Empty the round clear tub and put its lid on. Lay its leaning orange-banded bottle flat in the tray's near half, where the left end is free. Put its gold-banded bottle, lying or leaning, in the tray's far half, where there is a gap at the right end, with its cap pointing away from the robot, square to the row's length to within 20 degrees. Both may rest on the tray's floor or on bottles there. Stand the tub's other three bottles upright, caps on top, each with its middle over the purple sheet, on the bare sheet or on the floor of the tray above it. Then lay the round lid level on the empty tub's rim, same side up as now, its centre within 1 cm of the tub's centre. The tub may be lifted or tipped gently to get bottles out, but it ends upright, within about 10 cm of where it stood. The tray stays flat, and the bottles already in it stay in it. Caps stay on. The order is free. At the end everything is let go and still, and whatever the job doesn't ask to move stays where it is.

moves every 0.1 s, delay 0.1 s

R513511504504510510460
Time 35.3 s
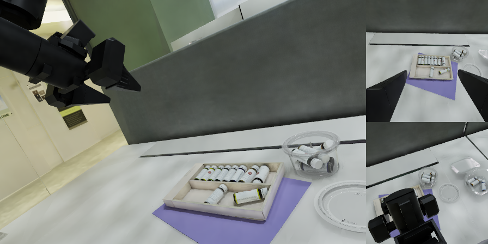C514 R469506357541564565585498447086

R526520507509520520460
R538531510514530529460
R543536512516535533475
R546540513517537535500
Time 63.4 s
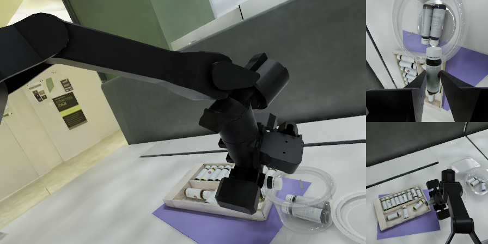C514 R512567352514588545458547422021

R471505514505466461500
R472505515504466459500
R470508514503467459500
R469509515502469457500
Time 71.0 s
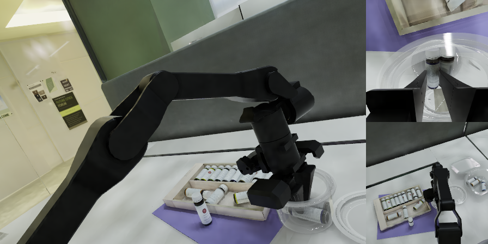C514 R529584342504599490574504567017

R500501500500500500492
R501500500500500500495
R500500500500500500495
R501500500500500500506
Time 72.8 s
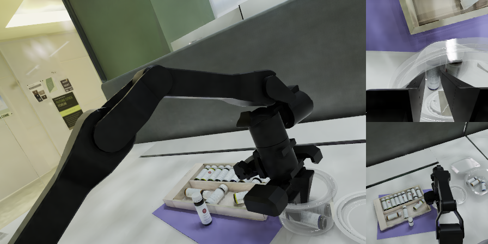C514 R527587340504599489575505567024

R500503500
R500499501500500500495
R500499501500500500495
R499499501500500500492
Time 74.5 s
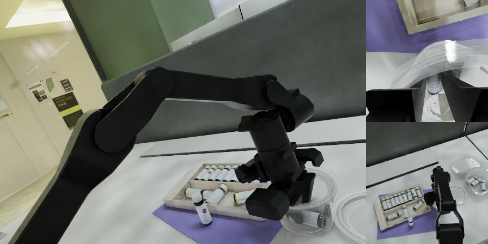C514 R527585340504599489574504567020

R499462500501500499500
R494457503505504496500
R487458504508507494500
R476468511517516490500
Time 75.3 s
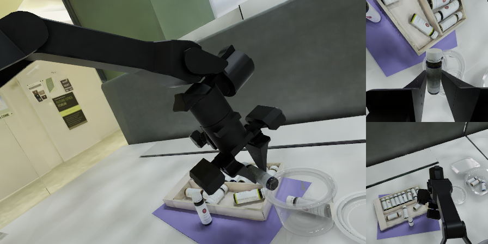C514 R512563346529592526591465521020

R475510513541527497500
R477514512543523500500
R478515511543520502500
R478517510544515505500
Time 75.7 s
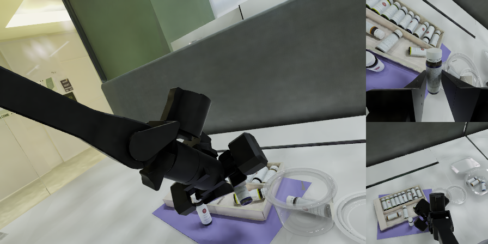C514 R502568351547567558588466468021

R479520509544512507500
R482517507537507507500
R486514506530504506500
R493506504516501503500
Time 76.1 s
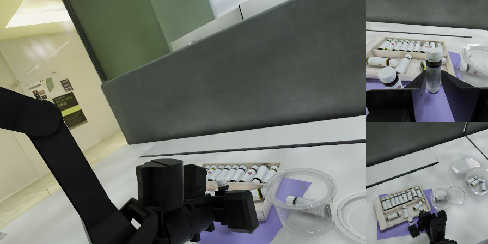C514 R495575355552535578584497445021

R497502501505500501500
hold
hold
hold
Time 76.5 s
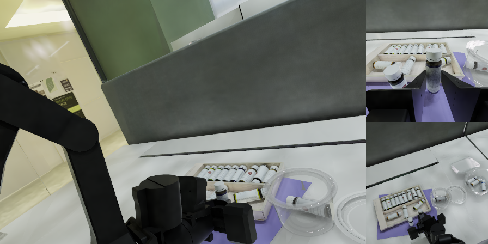C514 R494575355552531580584501445021

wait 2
R500506500500500500509
R500512500
R499515499
R499515498499500501500
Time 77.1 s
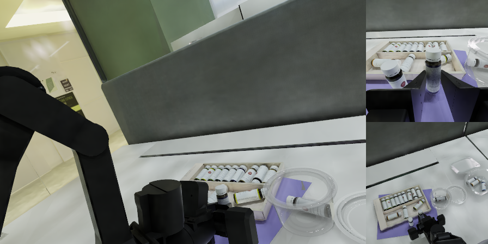C514 R494580355552532579584501445022

R498513498
R499512498499500502500
R497509497
R495509494498500503500
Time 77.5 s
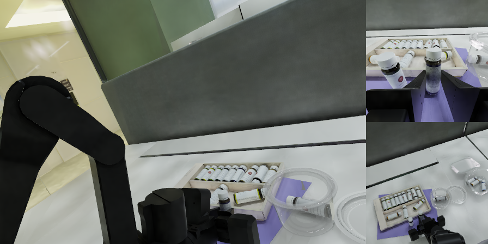C514 R494581355552530580584501445022

R495506493498500502500
R495504493
R496502495
R498499498
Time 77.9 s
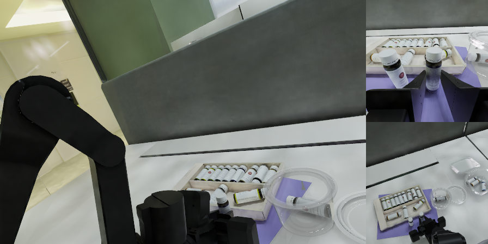C514 R493581353551532580584502445022

hold
R499502499
R499502499
R499502499
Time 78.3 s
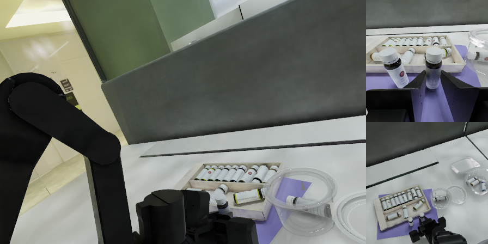C514 R493581353551533579584502445022

R499502499
R498503499
hold
R499500500500500500516
R499498499500500500516
R497491496500500499509
R496483492
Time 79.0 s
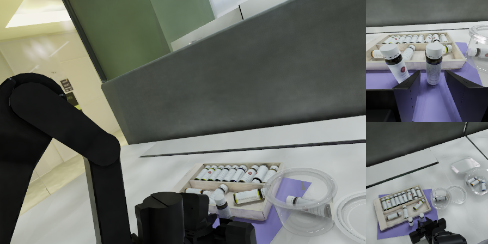C514 R492580351551534579584502445038

R496471490499500499500
R497460490497500498500
R509463493486499495500
R520470496476498493500
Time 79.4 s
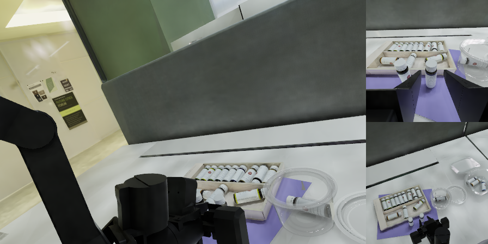C514 R492568348551538577584496446037

R532479498465494491489
R537485499460490491489
R539489500458484492500
R539492499458481495500
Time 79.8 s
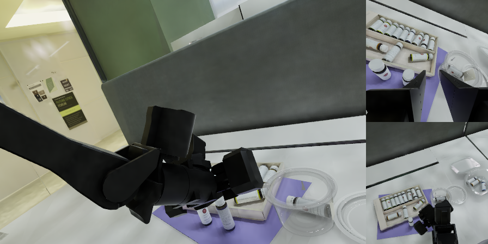C514 R505564347547569555588464470028

R540494499458477497500
R539497499459474500500
R539500498461470504500
R538500499462467507500
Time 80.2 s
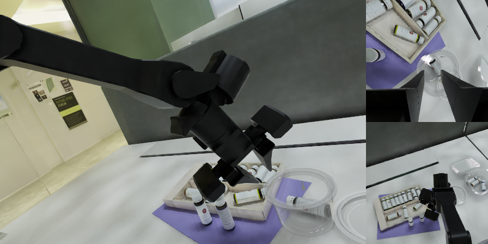C514 R521564346530593522589464527027

R532500499470471508500
R526500499476476507500
R515500500488487504500
R505498500496495501500
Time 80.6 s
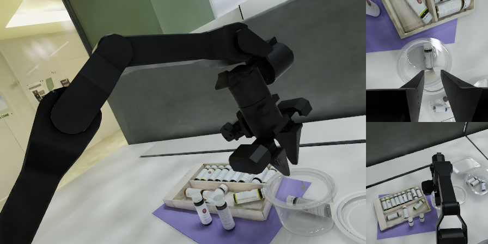C514 R531564345515599497576490564027

R502498502
R502498501
R502498501
R501498502
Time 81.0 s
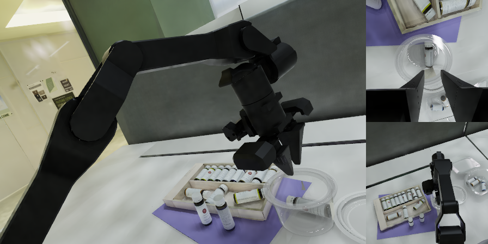C514 R531564346516599498576490564027

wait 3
R501510500500500501500
R502522501499500502500
R502533501498500503500
R503537501498500503500
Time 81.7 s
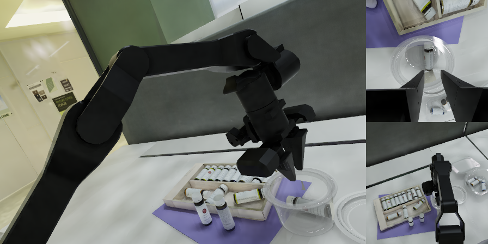C514 R532573346513599497576492564027

R503534501
R503528500499501502500
R503521500
R502516500
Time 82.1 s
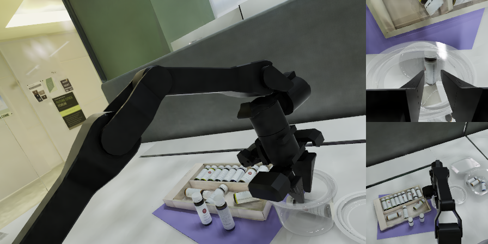C514 R532583346510599495577495564027

R502512499
R501510499
R500505500
hold
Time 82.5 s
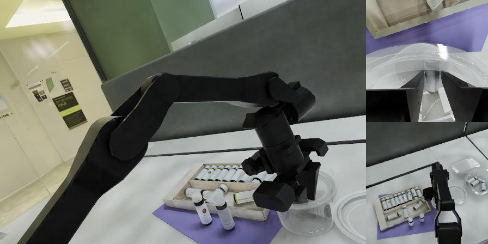C514 R533587346511599495577495564027

R501500500500500500495
R501500500500500500495
R500500499500500500492
R500500500500500500492
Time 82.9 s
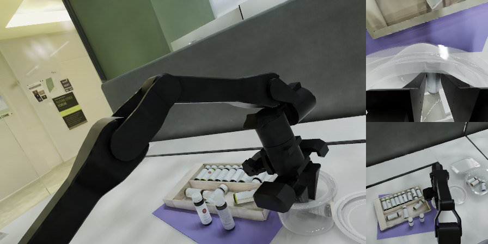C514 R533587346511599495577495564022

R500500500500500500495
R500500500500500500492
R500500500500500500495
R500500501500500500495
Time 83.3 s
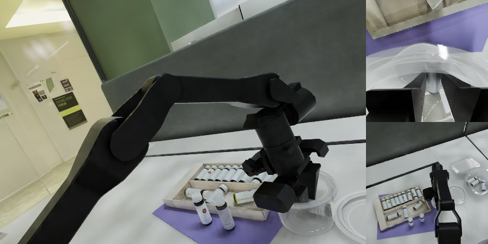C514 R533587346511599495577495564021

R500493500500500499506
R500487500
R503482504502499498500
R506481508503499496500
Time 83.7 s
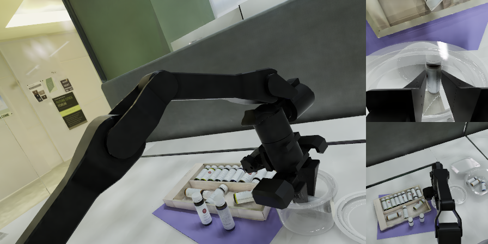C514 R534582347513599496576493564021

R510487517505498493500
R514493522506498490500
R517497528507497489500
R517498529508497489500
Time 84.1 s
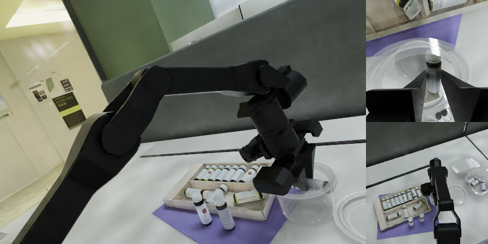C514 R539580354524597504573479565021

R517498527507497489500
R516499524507498490500
R512498519505498492500
R508498513504499495500
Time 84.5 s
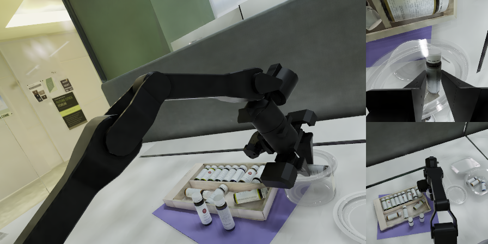C514 R545580364536592515567463565021

R503499506
R501501502
hold
hold
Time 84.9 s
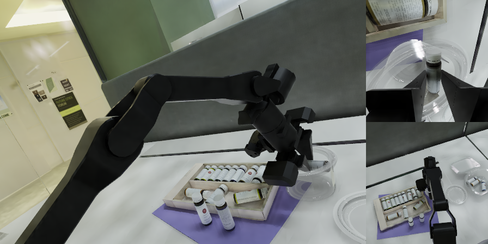C514 R546580366538591516566461564021

hold
R497491498
R495484493500500499500
R489473489505503497500
R485465486509506496500
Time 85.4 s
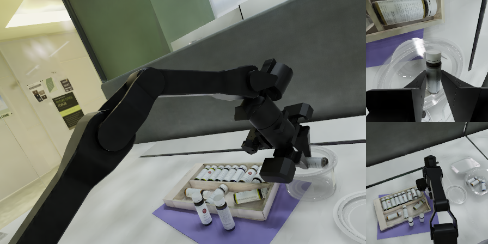C514 R543574363539590517566459563021

R471470481522516497500
R461477477533525499500
R456490475543530503500
R459495478547531506500
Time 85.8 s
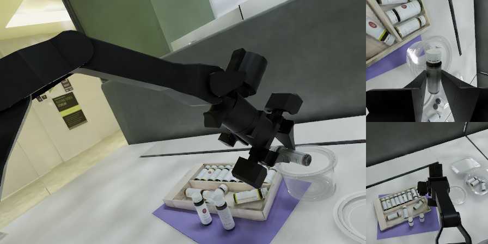C514 R530564355551578537578440519021

R464501480549528509500
R466508482550525511500
R469517484550520513500
R471525484550517514500
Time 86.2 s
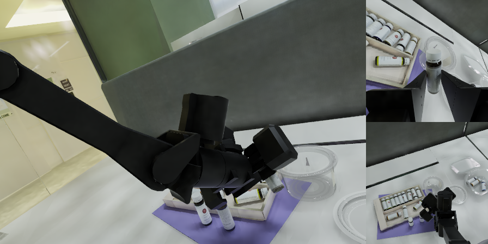C514 R517566348561551560579462451021

R476528487541511513500
R481526490533507511500
R491513495518503504500
R495505498506501502500
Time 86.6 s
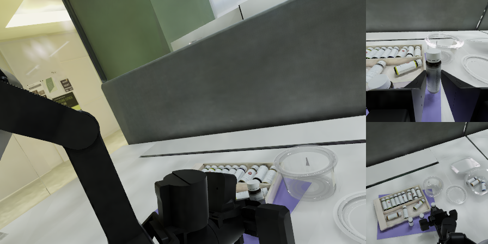C514 R509574345565527571573502432021

hold
hold
hold
hold
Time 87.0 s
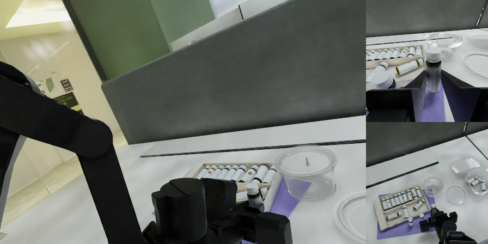C514 R509575344564529571574501432021

R500508500500500500509
R500514499
R499518498
R499517498499500501500
R499513497
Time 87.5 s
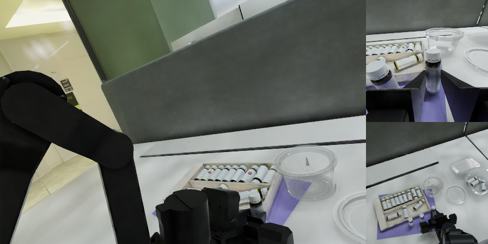C514 R508580344565529571573501432022

R497511497499500502500
R494509495498500503500
R494506494498500503500
R495503495
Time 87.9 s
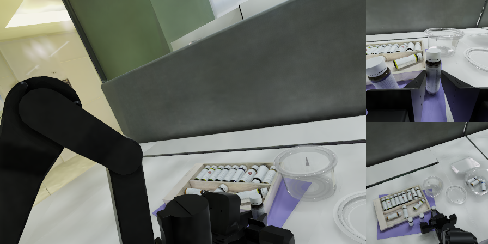C514 R508580343565528571574501433022

R497500498
R498501499
R499503499
R499503499
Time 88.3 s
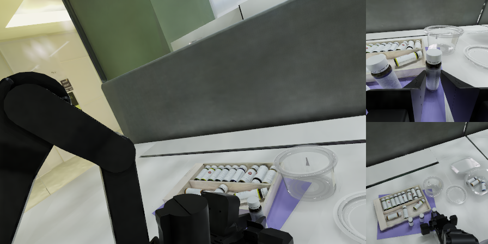C514 R507581343564530571574501432022

R498503499
R498503499
R499503499
R500502499
R499502499
R499502500
R499500499500500500516
R498498500500500500516
R496493496500500500509
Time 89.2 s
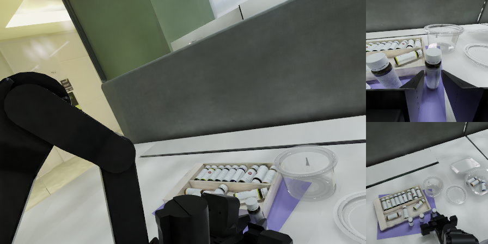C514 R506581342564532570573502432039

R495485493
R493473491501501501500
R494463491501502503500
R503469490503507515500
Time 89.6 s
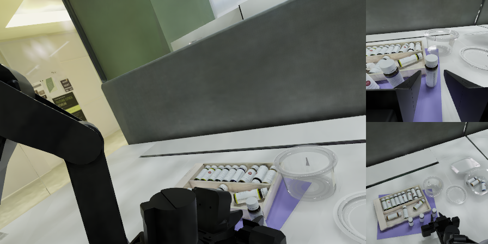C514 R504570338564534569572506430038

R512479490506513526500
R521490490509520536500
R526497490510525539500
R528501489509529540492
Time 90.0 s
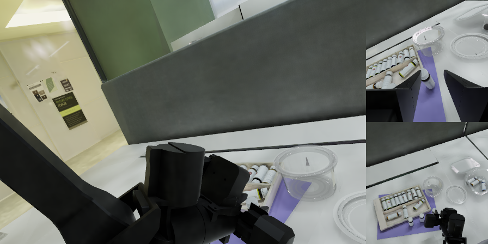C514 R512568334560558555536541416035

R528504489508531540492
R529506490506533538500
R529508489505536537500
R529509488502538534500
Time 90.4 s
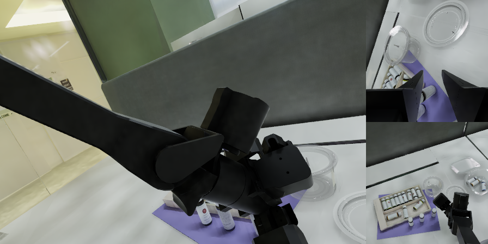C514 R523571331546581536478550416030

R529510489500540533500
R529512488497541531500
R529512489495542528500
R524511491494535522500
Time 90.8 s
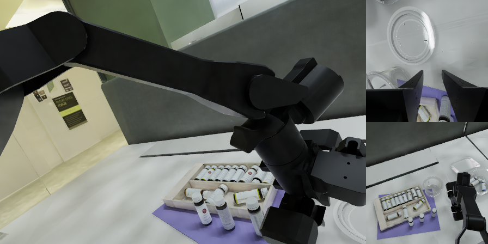C514 R534576326520597512420523445030

R520510491494529517500
R511505496496515509500
R504500499499505502500
hold
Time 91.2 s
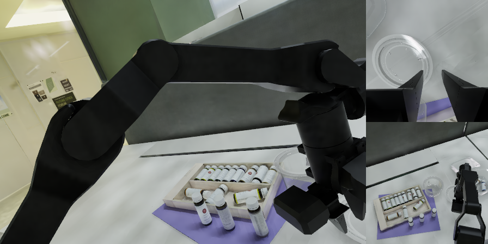C514 R539579324507600501406507467030

hold
hold
R502499500
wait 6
R501507501
R503515501
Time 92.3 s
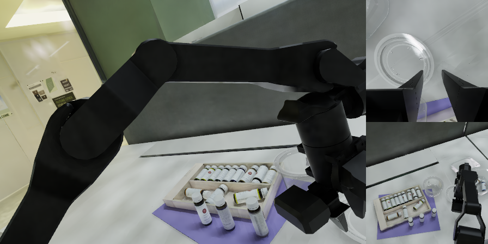C514 R540579324508600502406508466030

R503520501
R503520501
R501515501
R501510500
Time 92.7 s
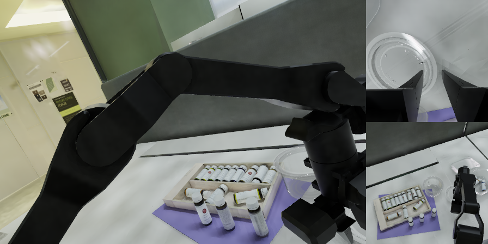C514 R541587324508600502406508466030

R500505500500500501495
R500502500500500501495
R500500499500500500494
R500500500500500500494
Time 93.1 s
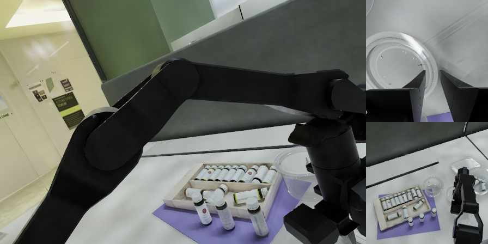C514 R541588324507600501406507466019

R499500500500500500495
R500500500500500500494
R500500500499500500494
R500500500500500500495
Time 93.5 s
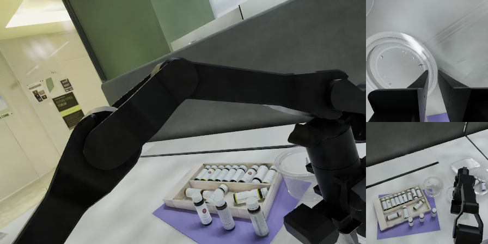C514 R541588324507600501406507466005

R499501500500500500495
R500500500500501500495
R500500500500500500496
hold
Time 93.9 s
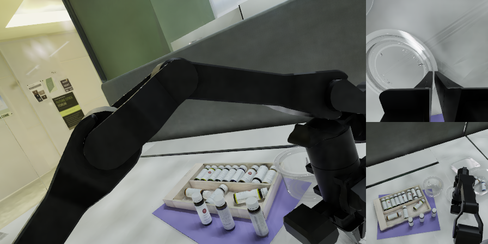C514 R541588324507600501406507466001

hold
R500500500500501500507
hold
R500492499
R500485499
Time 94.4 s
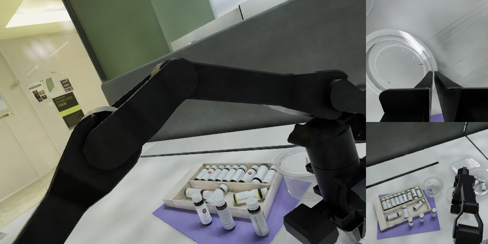C514 R540587324507600501406507466001

R500473499
R500465499
R498458500501500498500
R498455501501499497500
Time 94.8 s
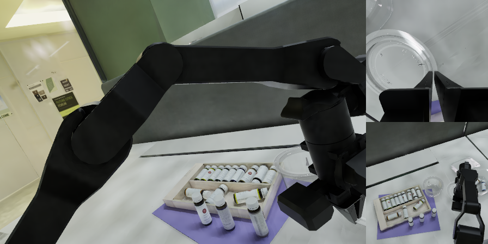C514 R540574324508600502406508467001

R495460513501497496500
R492465523501495496500
R486477536502492497500
R485485543502490496500
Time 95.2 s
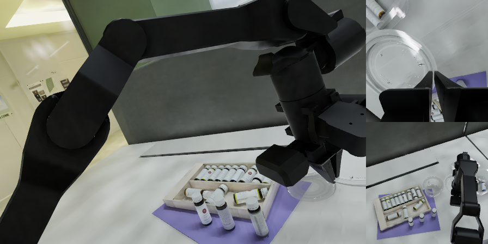C514 R538560332513599504409513460001

R483500548501489497500
R483510549501489498500
R486515540500492500500
R490516531500494501500
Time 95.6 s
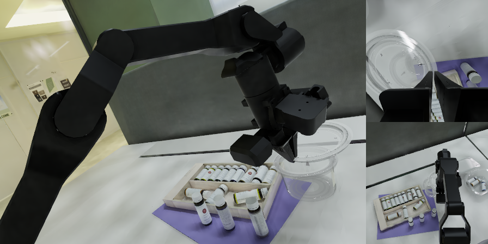C514 R531563352514599508417516447001

R495509516500497500500
R498504505
hold
hold
